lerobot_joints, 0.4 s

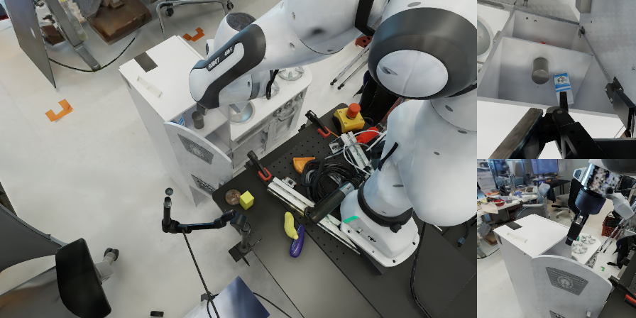R joints 57 12 -33 -140 41 164 -35, 507 195 508, 23 18 -96, -39 92 8, 52. Camera -15 457 1281, 37 -27 -89, -58 -82 0
{"j1.pos": 57.1, "j2.pos": 12.0, "j3.pos": -32.9, "j4.pos": -140.5, "j5.pos": 40.8, "j6.pos": 164.4, "j7.pos": -34.6, "grip.pos": 58}

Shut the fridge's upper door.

{"j1.pos": 72.0, "j2.pos": 1.1, "j3.pos": -44.8, "j4.pos": -141.4, "j5.pos": 4.3, "j6.pos": 150.6, "j7.pos": 1.9, "grip.pos": 58}
